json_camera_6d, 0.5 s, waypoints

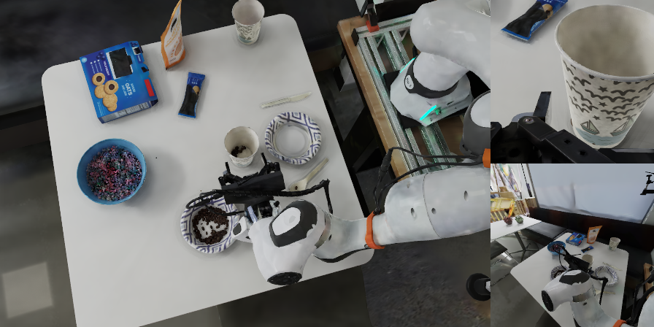R -3 -10 1099, -24 -70 67, 96 -25 8, 89. Camera 1126, 0 -29 -96
{"arm": {"position": [-0.003, -0.010, 1.099], "rotation": [-0.111, -0.663, -0.740, 0.963, -0.255, 0.084], "gripper": 0.089}}

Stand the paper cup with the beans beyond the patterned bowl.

{"arm": {"position": [0.009, 0.016, 1.034], "rotation": [-0.109, -0.660, -0.744, 0.966, -0.247, 0.078], "gripper": 0.089}}
